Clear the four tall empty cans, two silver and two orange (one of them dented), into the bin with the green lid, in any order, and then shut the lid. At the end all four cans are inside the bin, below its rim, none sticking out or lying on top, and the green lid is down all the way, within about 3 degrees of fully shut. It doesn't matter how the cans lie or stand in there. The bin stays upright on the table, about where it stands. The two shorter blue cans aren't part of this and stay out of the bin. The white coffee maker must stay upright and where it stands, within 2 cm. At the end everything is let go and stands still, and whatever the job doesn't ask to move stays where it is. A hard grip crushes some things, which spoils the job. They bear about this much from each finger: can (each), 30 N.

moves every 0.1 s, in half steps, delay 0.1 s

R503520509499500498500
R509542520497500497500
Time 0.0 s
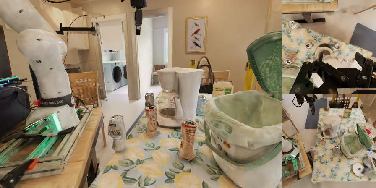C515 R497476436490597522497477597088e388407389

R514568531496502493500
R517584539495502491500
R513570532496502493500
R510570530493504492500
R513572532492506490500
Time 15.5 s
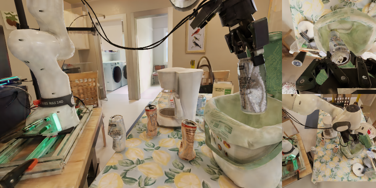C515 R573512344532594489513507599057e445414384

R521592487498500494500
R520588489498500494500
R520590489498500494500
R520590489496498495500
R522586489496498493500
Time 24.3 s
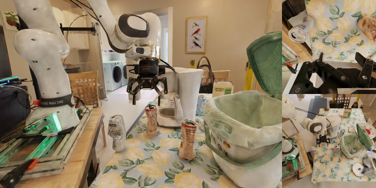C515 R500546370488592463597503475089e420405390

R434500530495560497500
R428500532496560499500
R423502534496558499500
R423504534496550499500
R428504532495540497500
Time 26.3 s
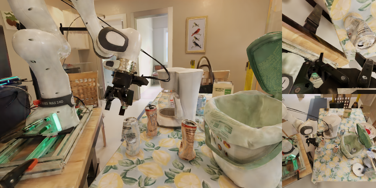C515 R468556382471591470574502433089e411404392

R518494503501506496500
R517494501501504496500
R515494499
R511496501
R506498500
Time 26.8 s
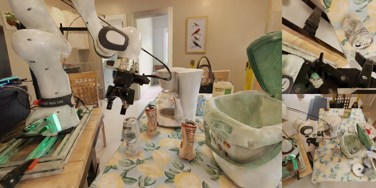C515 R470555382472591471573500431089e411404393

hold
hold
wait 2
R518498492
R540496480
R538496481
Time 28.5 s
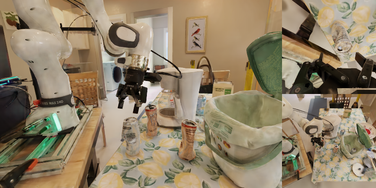C515 R482553378474592472572499430089e419405393

R520512479501492504500
R516512480501492502500
R511510484501494502500
R508510485501494502500
R506508485501494502500
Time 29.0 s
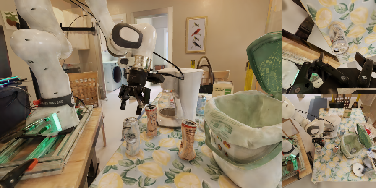C515 R485554377474592472572499431089e422405392

R504508486501492502500
R504506486501492502500
R503506489499494503500
R502504493
hold
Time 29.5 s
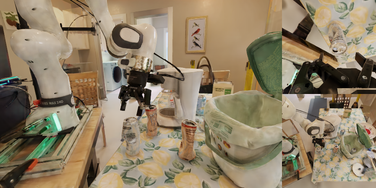C515 R485555375473592471574500432089e423405392

hold
hold
hold
hold
hold
hold
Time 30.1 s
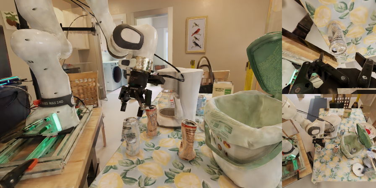C515 R485555375473592471574500433089e424406392

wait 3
R501516502
R501534502
R501544502
R499548503
R499542503
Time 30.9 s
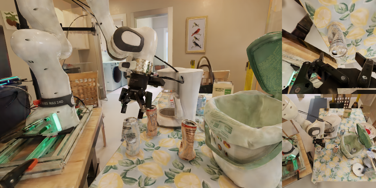C515 R486558375474592471575500434089e427406392

R501532502
R504520499499504498477
R506512498499504498477
R504508499499504498481
R504506499499504498492
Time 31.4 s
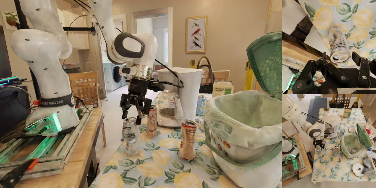C515 R485563376473592471575501434070e432407392

R502506499
R502504499
R502504499
hold
hold
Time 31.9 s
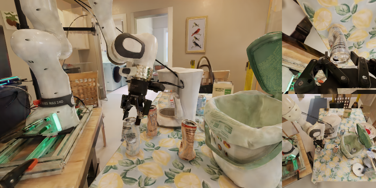C515 R486563376473592471574501433066e432408391

hold
hold
R500500500500500500490
R500500500500500500490
R499500503500500500492
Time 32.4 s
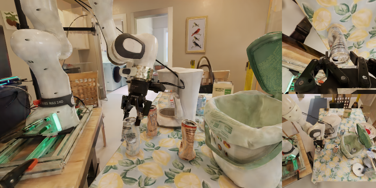C515 R486563375473592471574500432060e432408391

hold
hold
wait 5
R502482499
R506466498
R522438495
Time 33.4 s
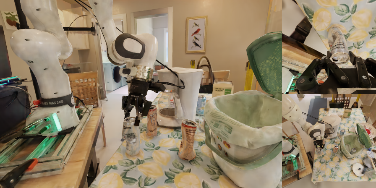C515 R486563376474592471574500433056e432408391

R535410491
R553390489501484502500
R565380487501470504500
R564390489501458504500
R560402491502450506500
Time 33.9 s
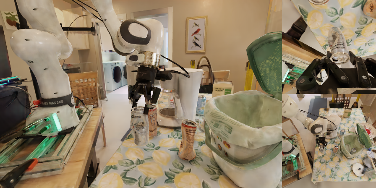C515 R496550373478592468579497439056e425406392

R553416493500446506500
R549424490498444507500
R545430489498444507500
R543432490499444509500
R541434491498442507500
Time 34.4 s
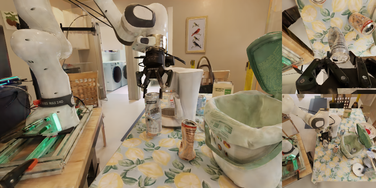C515 R509537371490592462594497467056e419405392

R541436491498442507500
R541440491497442505500
R544442492499442504500
R546444491501442502500
R545446489501442502500
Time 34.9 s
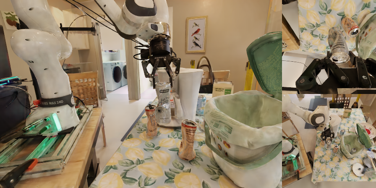C515 R518527369501591459600499501056e415404392

R545448489501440502500
R544448492499440503500
R544448492499440503500
R544448494499440503500
R544448494501442502500
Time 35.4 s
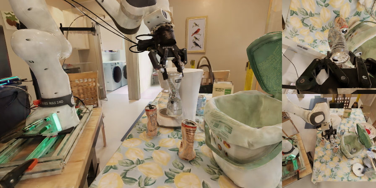C515 R527519367515591461594499535056e412404391

R544448492500442500500
R546448493500442500500
R545448496501442502500
R546448498501442502500
R548448499503442501500
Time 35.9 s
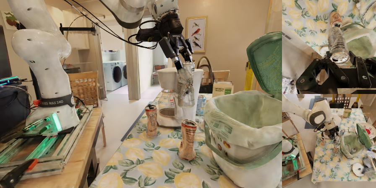C515 R536510365529590467576500566056e410404389

R552450498503442501500
R556450496503442501500
R566456495501442502500
R574464494501442502500
R588480492501440502500
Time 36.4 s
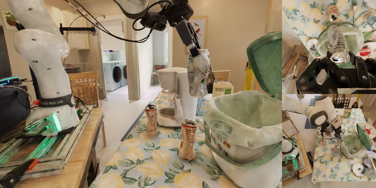C515 R546501363538590479548500587056e411405387

R600492490500440500500
R605504486498446501500
R602510485498456501500
R595510488496464499500
R571506491496474499500
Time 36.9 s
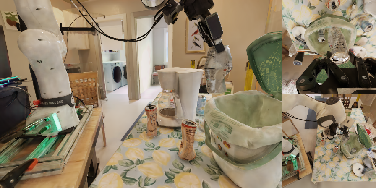C515 R560500361543590493519498598056e423406387

R561504494496484499500
R553500495497490499500
R547498495500492500500
R542498494500494500500
R537498496
